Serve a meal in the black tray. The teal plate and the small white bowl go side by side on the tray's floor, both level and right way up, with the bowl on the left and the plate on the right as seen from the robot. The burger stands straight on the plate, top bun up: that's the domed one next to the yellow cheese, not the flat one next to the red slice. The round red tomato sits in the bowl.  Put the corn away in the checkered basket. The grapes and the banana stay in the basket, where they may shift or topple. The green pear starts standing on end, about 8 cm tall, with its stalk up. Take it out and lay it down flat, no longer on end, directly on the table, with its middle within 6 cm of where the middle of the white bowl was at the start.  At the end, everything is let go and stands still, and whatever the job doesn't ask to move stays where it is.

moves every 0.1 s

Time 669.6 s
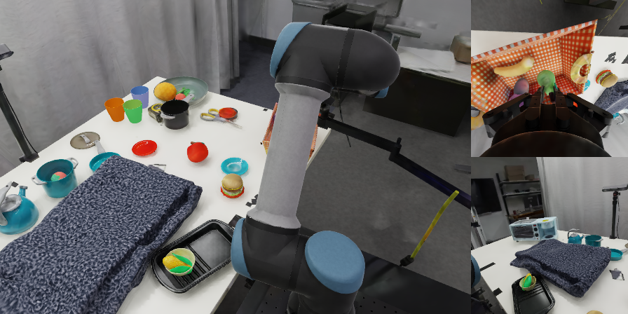C539 R548691534456590499455477414019

R503480501
R503480501
R503480502
R503480502
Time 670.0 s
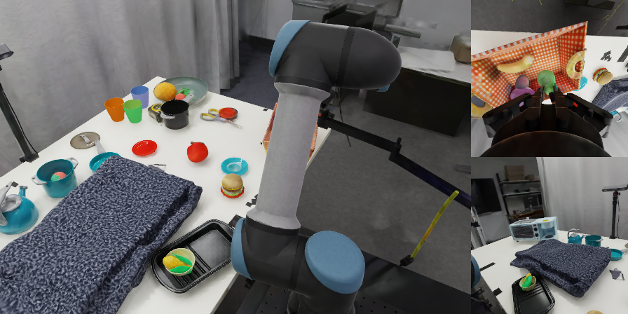C539 R548686534456590499455477414019

R503480502
R503485501
R503490502
R503495501
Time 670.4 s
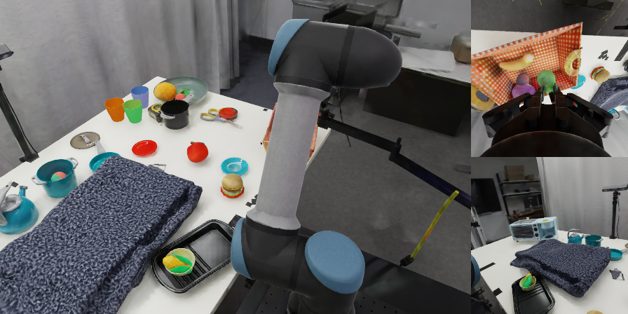C539 R548683534456590499455477413019

R503495501
R503495501
R503496501
R502497501
R501498501
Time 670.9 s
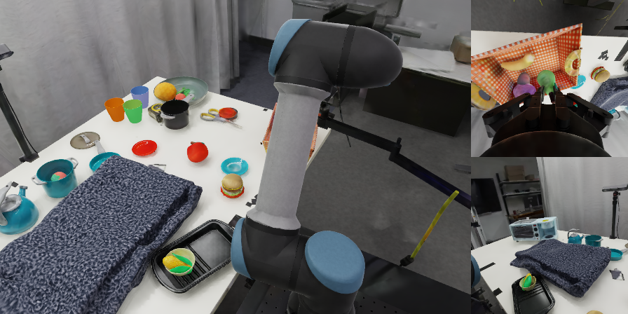C539 R549682534456590500455478413019

hold
hold
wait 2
R496499499499499498490
R486496498498495493490
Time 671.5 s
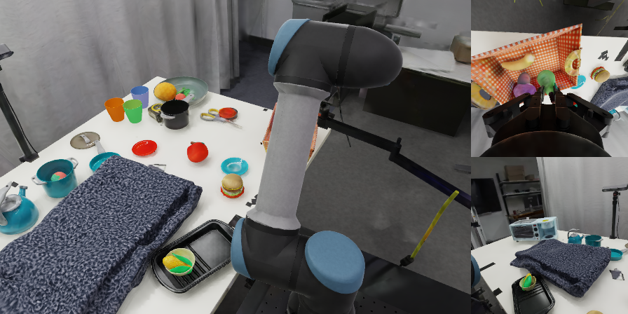C539 R548681534458591499455478413019

R471492497497491485490
R458486496497487478490
R451480496497486474490
R450474496499485473490
